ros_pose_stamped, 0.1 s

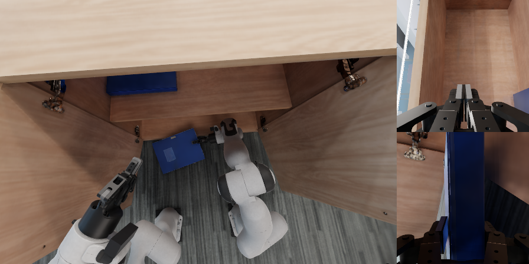R 502 36 71, -9 97 -22, 20 -20 -96, 29. L 349 184 766, 84 -54 -1, -1 0 -100, 1. Camera 338 31 1148, 21 -2 -98, -7 -100 1
right_pose: {position: {x: 0.5022, y: 0.0363, z: 0.0705}, orientation: {x: -0.773, y: -0.109, z: -0.029, w: 0.624}}
right_gripper: {position: 0.0292}
left_pose: {position: {x: 0.3489, y: 0.1844, z: 0.7657}, orientation: {x: -0.341, y: 0.622, z: -0.618, w: 0.339}}
left_gripper: {position: 0.0013}

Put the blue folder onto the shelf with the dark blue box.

right_pose: {position: {x: 0.5032, y: 0.0360, z: 0.0751}, orientation: {x: -0.761, y: -0.109, z: -0.031, w: 0.638}}
right_gripper: {position: 0.0000}
left_pose: {position: {x: 0.3491, y: 0.1844, z: 0.7657}, orientation: {x: -0.341, y: 0.622, z: -0.618, w: 0.339}}
left_gripper: {position: 0.0000}
